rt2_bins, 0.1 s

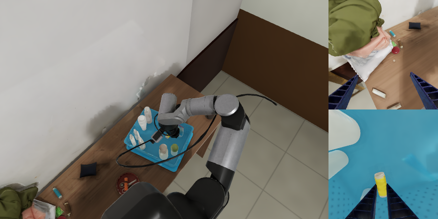R 333 -379 40, 0 0 -100, 100 0 0, 21. L 245 402 204, 73 -35 -59, -43 -90 0, 103. Camera 25 -61 1063, 37 -34 -87, -70 -71 -2

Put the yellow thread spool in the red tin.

0 128 128 128 128 128 128 221 128 128 128 128 128 128 0
